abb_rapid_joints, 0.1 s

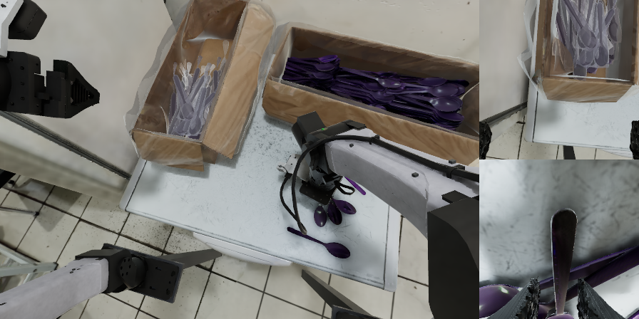R joints 31 118 70 -50 6 -39, 281 -122 26, -7 -17 -98, 94 -35 -1, 27. L joints 13 76 98 -84 5 10, 270 322 361, 46 2 -89, 4 -100 -1, 94. Camera 131 -10 613, 31 18 -93, 22 -97 -11
T_ROB_R: MoveAbsJ [31.2,118.2,70.0,-50.0,5.9,-38.9], vmax, fine, tool0;
T_ROB_R: g_MoveTo 27.1;
T_ROB_L: MoveAbsJ [13.2,76.3,97.7,-84.2,5.2,9.9], vmax, fine, tool0;
T_ROB_L: g_MoveTo 94.0;

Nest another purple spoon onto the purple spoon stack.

T_ROB_R: MoveAbsJ [31.1,118.1,69.7,-49.4,5.9,-38.5], vmax, fine, tool0;
T_ROB_R: g_MoveTo 27.2;
